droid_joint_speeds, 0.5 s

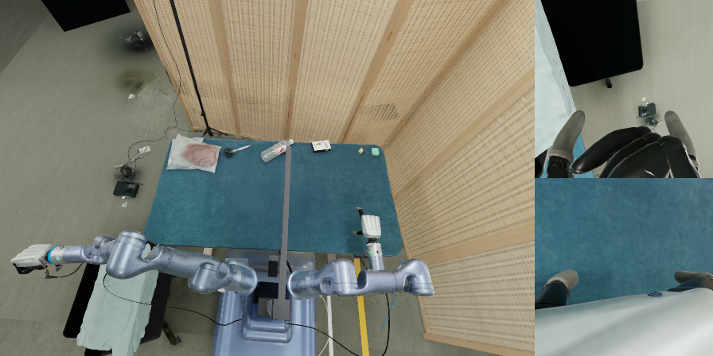R joints 4 -66 -1 -97 -86 90 -11, 306 -393 185, 43 38 -82, 89 -3 45, 100, tips -5 72 141, -10 160 142, -27 84 109, -35 83 78, -49 87 64. L joints -17 -9 12 -94 164 -32 -131, -19 811 413, 3 30 -95, 12 95 30, 80, tips 28 75 135, 42 142 145, 49 71 98, 49 79 70, 60 81 55. Camera -84 29 1343, 45 2 -89, 7 -100 1

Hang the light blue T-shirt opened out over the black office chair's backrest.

[0.00, 0.00, 0.00, 0.00, 0.00, 0.00, 0.00, 0.00, 0.000, 0.000, 0.000, 0.000, 0.000, 0.000, 0.000, 0.000, 0.000, 0.000, 0.000, 0.000, 0.000, 0.000, 0.000, 0.00, 0.19, -0.03, -0.06, 0.07, 0.02, -0.01, 0.05, 0.001, -0.005, 0.003, -0.002, 0.006, 0.000, 0.000, 0.000, 0.000, 0.000, 0.000, 0.000, 0.000, 0.000, 0.000]
